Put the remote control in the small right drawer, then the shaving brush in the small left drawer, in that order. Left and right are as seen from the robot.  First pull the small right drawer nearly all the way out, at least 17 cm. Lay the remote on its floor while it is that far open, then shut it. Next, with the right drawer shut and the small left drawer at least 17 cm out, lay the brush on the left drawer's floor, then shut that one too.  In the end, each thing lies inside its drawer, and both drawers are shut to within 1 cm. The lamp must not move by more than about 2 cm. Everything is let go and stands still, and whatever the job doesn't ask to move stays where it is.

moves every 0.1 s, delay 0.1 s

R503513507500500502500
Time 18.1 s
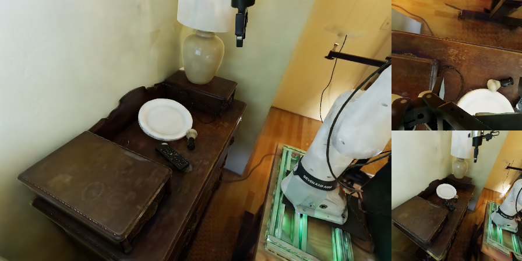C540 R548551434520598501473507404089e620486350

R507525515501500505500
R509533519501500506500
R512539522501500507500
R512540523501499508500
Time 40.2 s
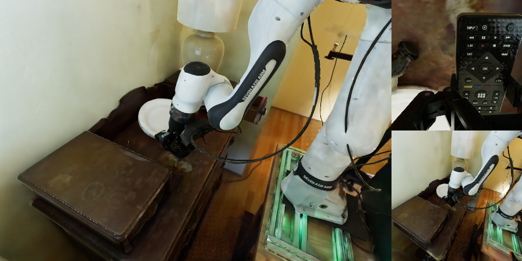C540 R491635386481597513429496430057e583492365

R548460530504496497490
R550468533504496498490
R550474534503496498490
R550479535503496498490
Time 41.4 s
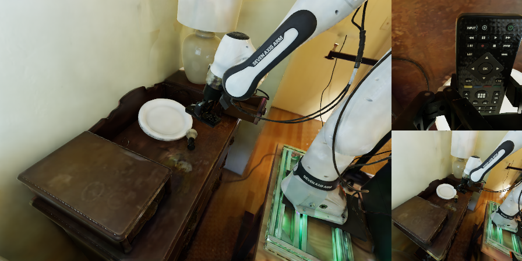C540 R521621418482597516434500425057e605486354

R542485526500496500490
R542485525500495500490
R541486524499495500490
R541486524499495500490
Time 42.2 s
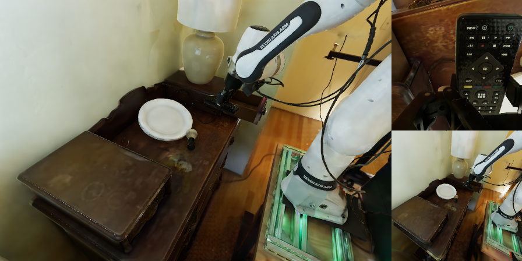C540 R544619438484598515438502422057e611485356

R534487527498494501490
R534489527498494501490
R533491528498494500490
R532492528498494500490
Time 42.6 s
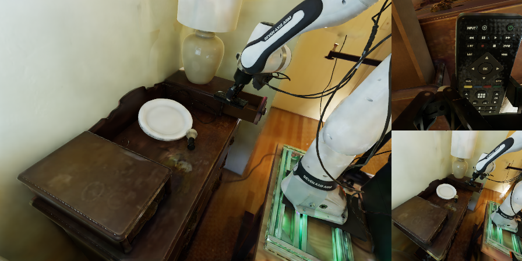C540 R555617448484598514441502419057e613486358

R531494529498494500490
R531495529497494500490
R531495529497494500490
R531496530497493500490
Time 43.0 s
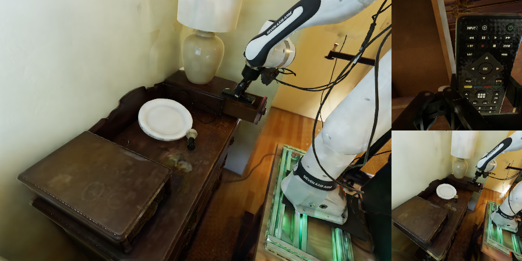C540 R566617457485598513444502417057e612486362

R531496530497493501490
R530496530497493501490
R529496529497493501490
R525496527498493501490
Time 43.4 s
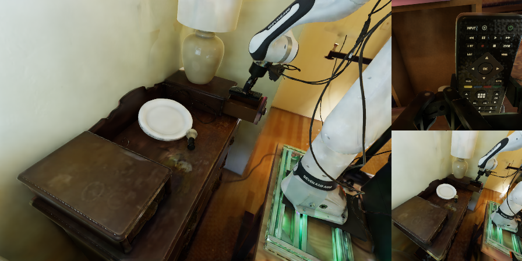C540 R578618467487599511448502415057e610487367

R520496523498494501490
R515496518498495502490
R509496512498495502490
R507495509498496503490
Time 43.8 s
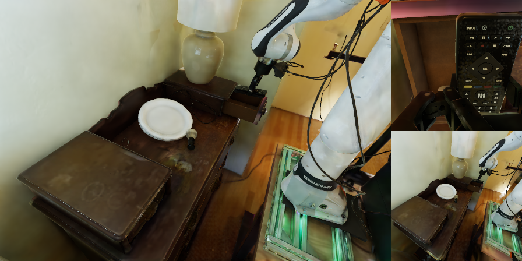C540 R586619475489599510451503413057e607488372

R505495507498496503490
R503494506498496503490
R502493505498497503490
R501493504498497504490
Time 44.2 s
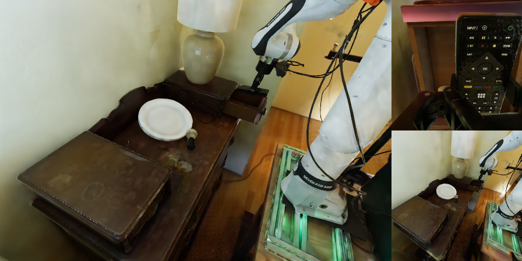C540 R589619478490599509453503412057e606489375

R501493503498497504490
R502493503498497504490
R500493501498497504490
R498493500499498504490
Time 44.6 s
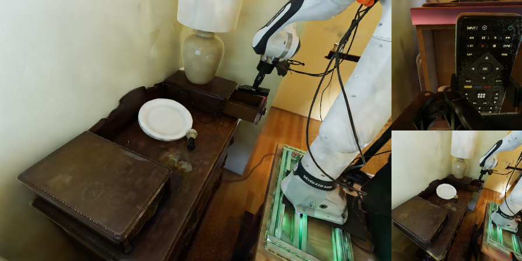C540 R592619480490599508454503411057e605490376

R495493498499498505490
R494492497499498505490
R494492496499498505490
R494492496499498504490
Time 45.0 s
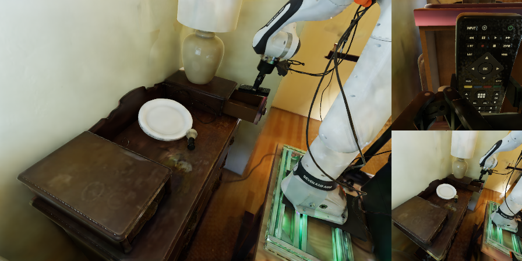C540 R592620481490599508454502411057e604490377

R495492496499498504490
R495493496499499503490
R496494497
R496495497
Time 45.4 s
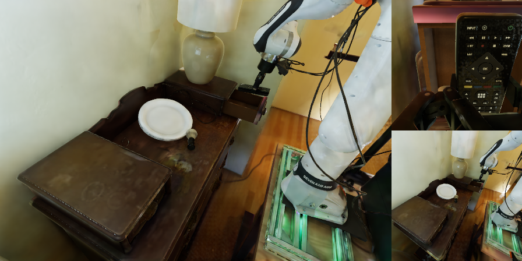C540 R591619480487599507455500410057e605490377

R497497497
R499499498
R500501498
R501502498
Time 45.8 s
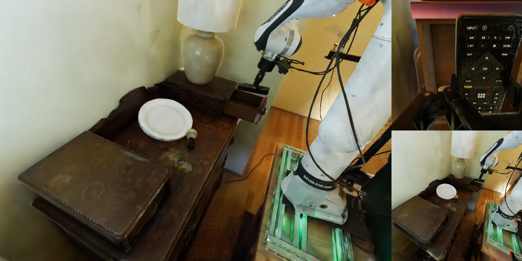C540 R590617480486599507456500410057e605490376

R501502498
R501502498
R501502499
hold
hold
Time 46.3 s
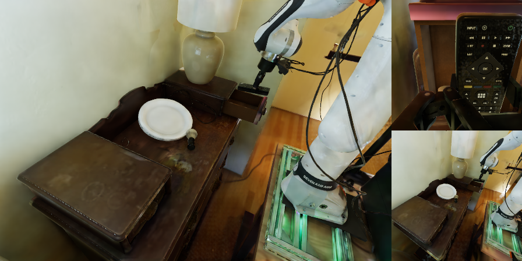C540 R591618480486599506456499410057e605490376

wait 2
R501513501498500494490
R501526501495500488490
R499539502493500483490
R496548505491500480490
R485547514494500484490
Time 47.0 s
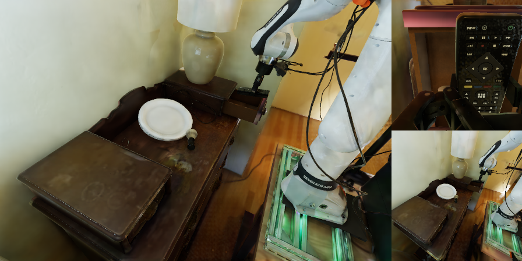C540 R591623478494600502456499410057e602491379

R476543522496500490490
R478533524499500494490
R484528522503500503490
R490525519507501511490
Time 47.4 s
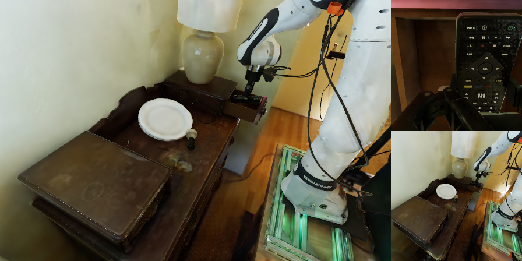C540 R584634480502600498456499410057e594497388

R497526514509500515490
R504525509508499514490
R506522504507499510490
R504520502505499507490
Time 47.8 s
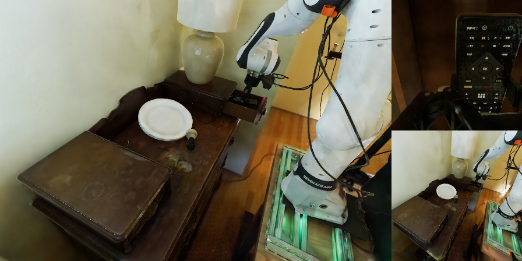C540 R582641483487599505455499411057e594499392

R500517502504499505490
R499516502503498503490
R499516503503498502490
R500515503502499502490
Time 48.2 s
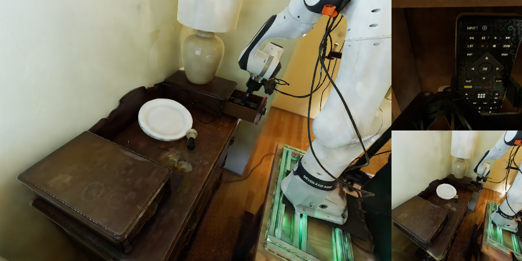C540 R582644483481598508455499411057e596500394

R501516503
R502516503502499501490
R502514503
R501511503
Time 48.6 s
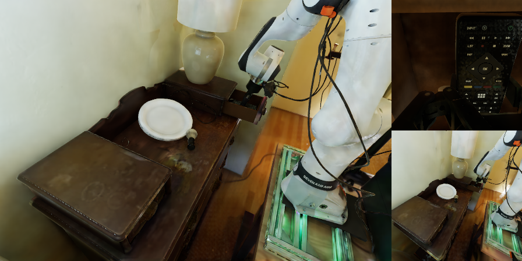C540 R582647483479597509455499411057e596501396

R501509503
R500507504501499500516
R501506504501499500516
R501506504501499500516
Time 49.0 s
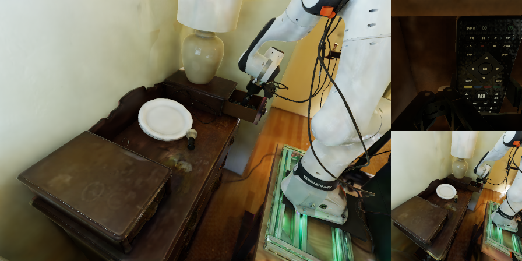C540 R582648483478597510455499411060e596502397

R501506503501499499510
R500506503
R500506502
R499504502
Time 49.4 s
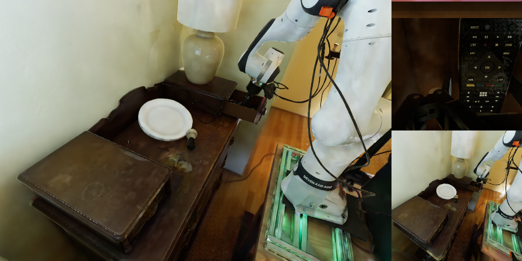C540 R582649483479597511456500410073e596502397

R500502501
hold
hold
hold
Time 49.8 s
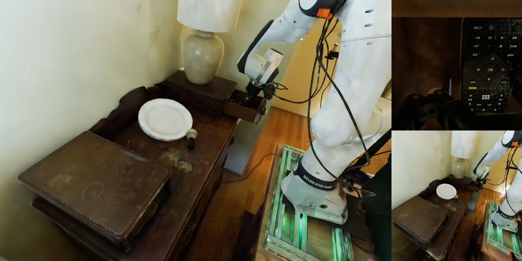C540 R582649484479597511456500410073e596503398

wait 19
R503488497
R505475496
R511456494
R516441489
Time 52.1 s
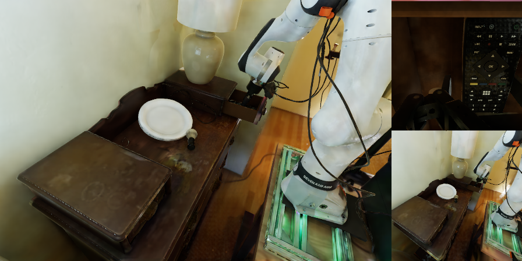C540 R583646484479597512456502410073e597501396

R521441484499500502500
R525447480
R531463475498501502460
R537477473498500501460
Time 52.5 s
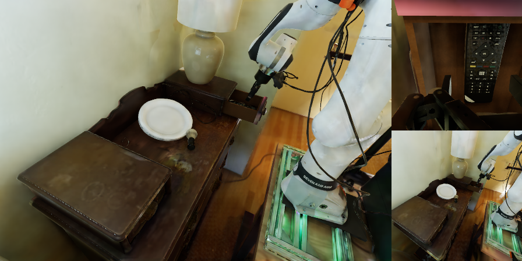C540 R589630483477596514456502410072e602494385

R542489472498500501460
R545496472498499500460
R545499474498498500460
R545499475499498501462
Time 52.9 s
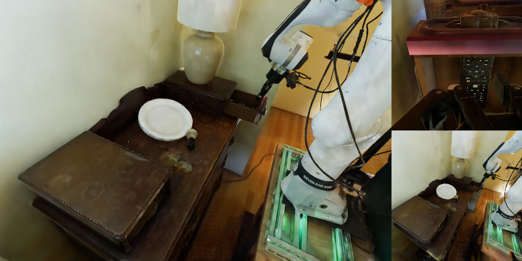C540 R601627476476596514454501411033e608490377

R544499476499498501472
R542504478500498501482
R540509479500498501493
R530521484
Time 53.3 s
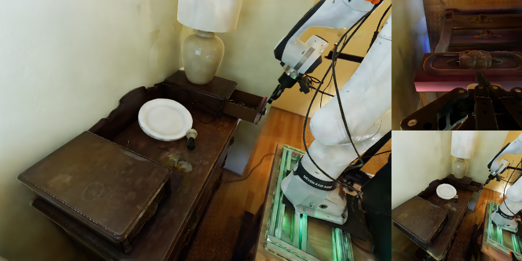C540 R614628469476596513455501411000e612489374

R521532490
R511539498
R506545504
R497537511
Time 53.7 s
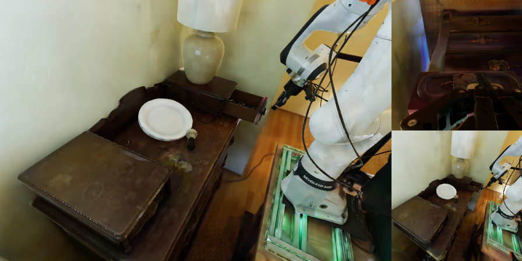C540 R619635463472595514455500411000e612490377

R489527518
R480516525
R474508529
R467505532
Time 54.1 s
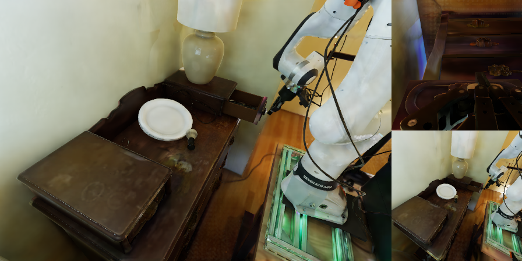C540 R615642464473596513456500410000e609493384

R462505533
R458505535
R455505537
R454506537
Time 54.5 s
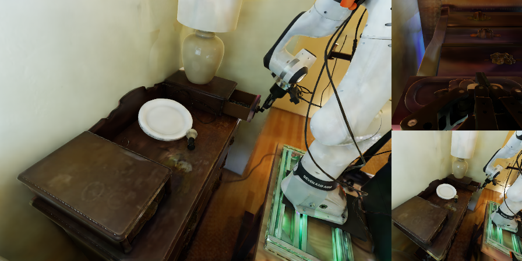C540 R603642470473596513457500410000e604494386

R455506537
R455507537
R455507537
R457507536
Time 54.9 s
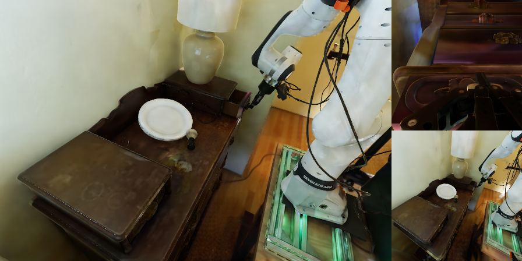C540 R591641476473595513457500410000e600496389

R470507530
R474508528
R477508527
R479508526
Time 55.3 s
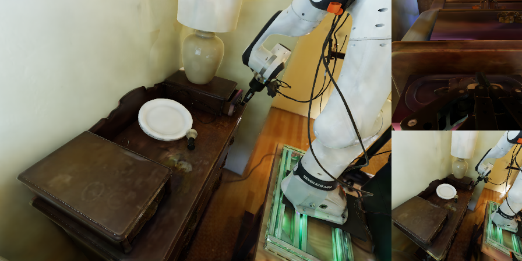C540 R581641481472595513456500410000e596498391

R480508525
R482508524
R485508523
R488508521
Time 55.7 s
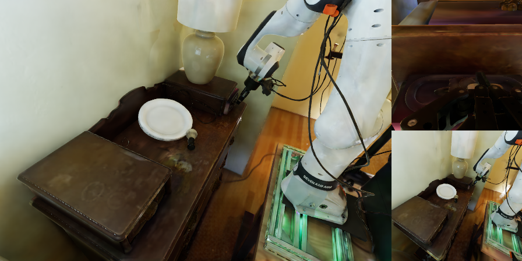C540 R575641484473595513456500410000e594500392

R490508520
R490508519
R490508517
R490508516
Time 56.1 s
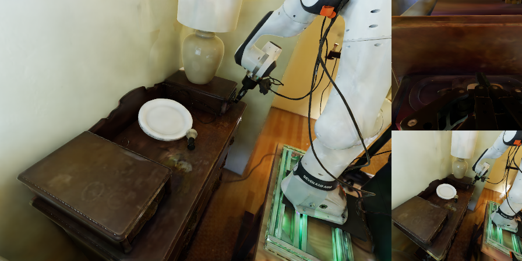C540 R573641486473595514456500410000e593501393

R489508515
R491508513
R493508512
R494508511
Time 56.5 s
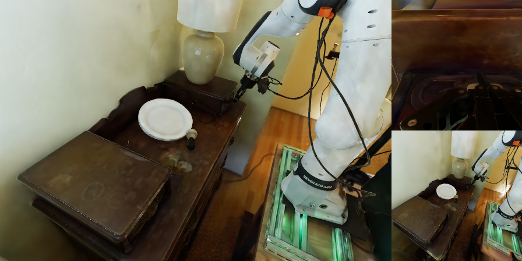C540 R571641487473595514456501410000e592501394

R495508510
R495508510
R496508509
R497506506
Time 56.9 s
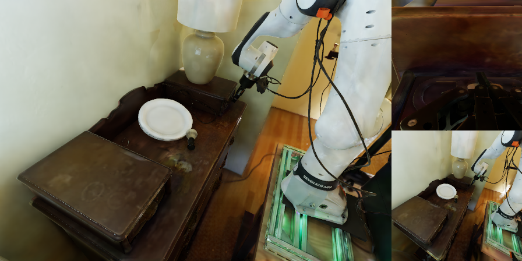C540 R570642489474596514456501410000e591502395

R500504503
R499501502
R499498501
R499496500
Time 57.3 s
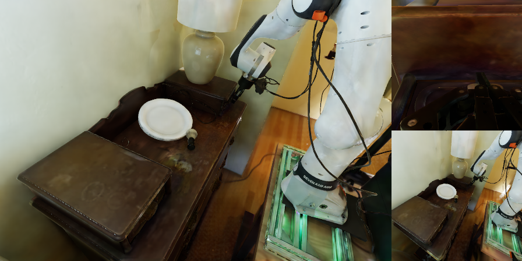C540 R570644490475596513456501410000e590504397

R499495499
R499495499
R504488491
R510480483499500499500
R514472472498500497500
R517467460497500495500
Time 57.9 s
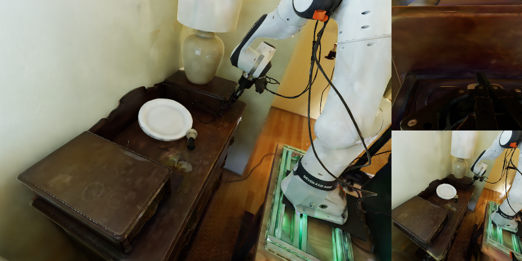C540 R571643490476596513456501410000e591503396

R510470447495500494540
R501476439495500493540
R492483435494501492540
R487488434494501491540
